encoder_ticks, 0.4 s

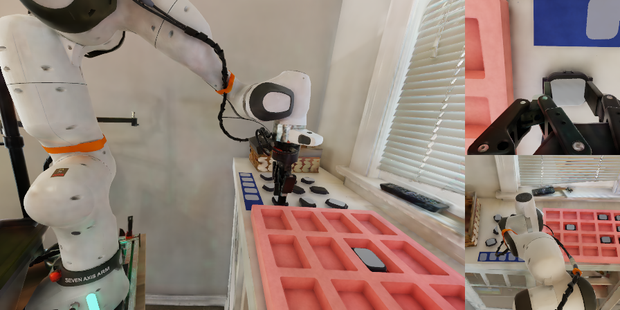R joints 0 -8 -7 -129 -2 122 13, 495 -62 31, 0 -1 -100, 33 94 -1, 43. Camera 150 -474 286, 39 89 -26, 92 -38 7
2050,1956,1969,576,2022,3440,2201,43

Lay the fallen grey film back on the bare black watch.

2051,1963,1970,573,2024,3449,2203,2
